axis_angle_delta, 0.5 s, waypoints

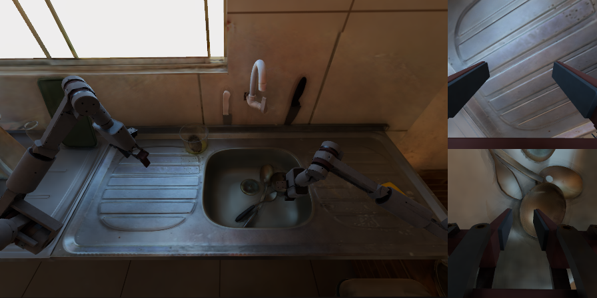R 578 -227 -61, 43 1 -90, 90 0 43, 29. L 591 298 103, 18 -9 -98, -48 -88 -1, 78. Base. Head 0 46. Camera 113 0 648, 70 1 -72, 0 -100 -1

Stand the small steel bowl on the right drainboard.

right position: 0.4 -0.1 -1.9; gripper: 3.0
left position: 0.0 0.0 0.0
base: 0.0 0.0 0.0
head: 0.0 -0.1
